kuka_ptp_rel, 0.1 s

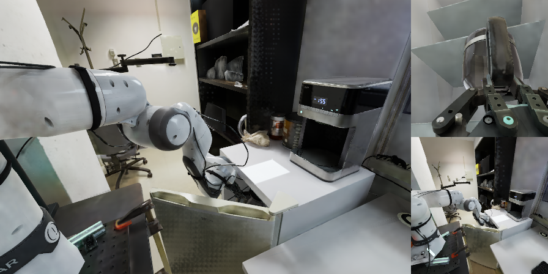R joints 29 97 -6 -53 -80 159 122, 662 283 -214, 59 -16 -79, 28 96 1, 31. Camera 246 -297 463, 33 85 -42, 92 -40 -7

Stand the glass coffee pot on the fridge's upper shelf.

PTP_REL {A1 0.00, A2 0.10, A3 0.19, A4 0.21, A5 0.46, A6 -0.33, A7 -0.67}
GRIP(0.0)
